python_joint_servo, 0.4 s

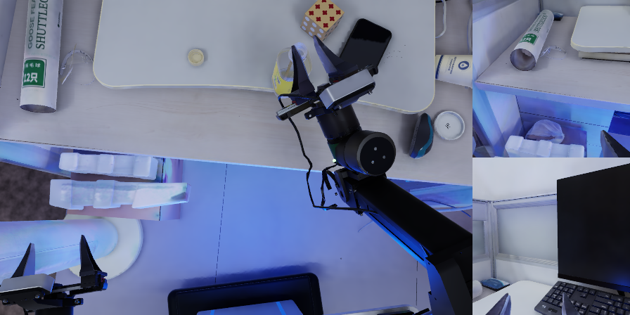R joints 16 109 52 80 -5 1, 499 -147 260, 89 33 33, 35 -94 0, 35. L joints 4 4 2 -8 1 0, 244 307 135, 97 3 -23, 3 -100 1, 87. Camera 260 -8 804, 15 -2 -99, -12 -99 0
right.servo_j([0.271, 1.902, 0.904, 1.391, -0.079, 0.026])
right.gripper.move(0.035)
left.servo_j([0.074, 0.069, 0.043, -0.137, 0.018, 0.001])
left.gripper.move(0.087)

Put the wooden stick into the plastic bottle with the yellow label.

right.servo_j([0.260, 1.756, 0.757, 1.400, -0.088, 0.030])
